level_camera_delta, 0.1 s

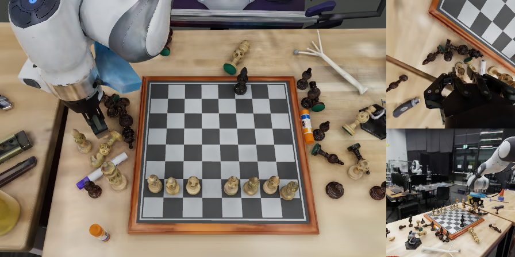R -209 649 337, 0 100 0, 50 0 -87, 38. Camera 693, -1 89 45, 100 1 0

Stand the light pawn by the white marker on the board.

R501501500500500500496
